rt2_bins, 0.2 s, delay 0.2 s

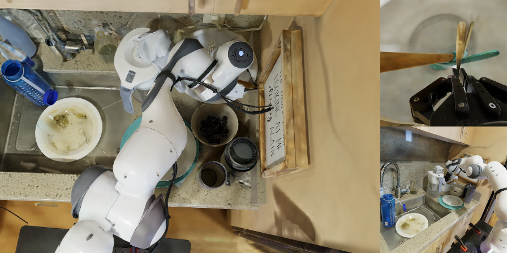R 778 -337 256, 35 16 -92, -2 99 17, 11. Camera 269 -287 1276, 27 1 -96, 6 -100 1

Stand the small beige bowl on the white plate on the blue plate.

0 128 128 128 128 128 128 255
